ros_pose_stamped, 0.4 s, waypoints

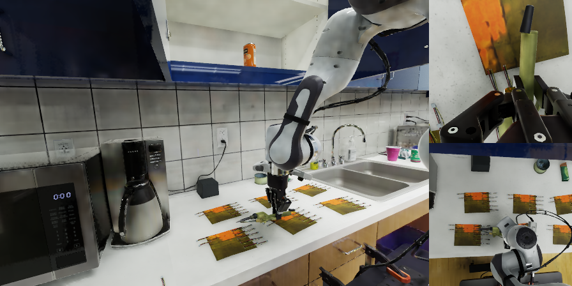R 435 34 52, 1 1 -100, -98 18 -1, 18. Camera -46 487 424, 91 -39 -13, -40 -91 -5
pose: {position: {x: 0.4351, y: 0.0345, z: 0.0522}, orientation: {x: -0.640, y: 0.769, z: 0.001, w: 0.010}}
gripper: {position: 0.0179}

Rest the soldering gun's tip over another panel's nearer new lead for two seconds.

pose: {position: {x: 0.4349, y: 0.1073, z: 0.0571}, orientation: {x: -0.639, y: 0.770, z: 0.003, w: -0.001}}
gripper: {position: 0.0001}
